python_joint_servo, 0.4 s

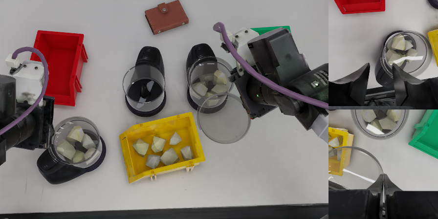R joints 28 80 72 -53 0 -2, 280 -155 180, 43 24 -87, 50 -87 1, 3. L joints -11 55 52 -49 0 -1, 230 263 172, 57 -10 -81, -18 -98 0, 40. Camera -1 13 868, 36 0 -93, -1 -100 0
right.servo_j([0.490, 1.405, 1.256, -0.919, -0.008, -0.041])
right.gripper.move(0.003)
left.servo_j([-0.196, 0.962, 0.912, -0.863, 0.001, -0.013])
left.gripper.move(0.040)

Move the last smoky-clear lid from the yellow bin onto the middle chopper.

right.servo_j([0.083, 1.296, 1.158, -1.025, -0.146, -0.360])
right.gripper.move(0.000)
